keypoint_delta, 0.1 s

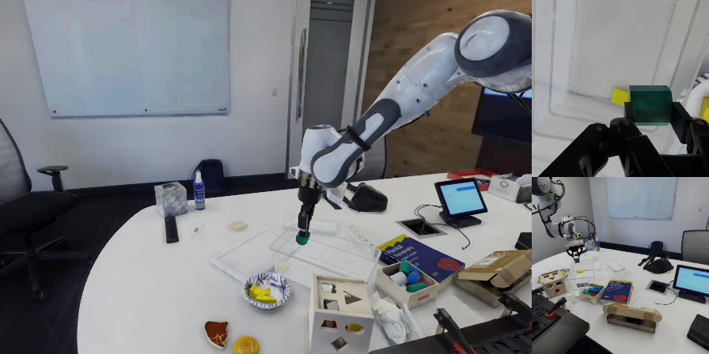R 139 496 849, -5 100 4, -36 2 -93, 39. Camera 681, 1 35 94, 100 -3 0

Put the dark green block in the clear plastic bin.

R515520524490502456517499528
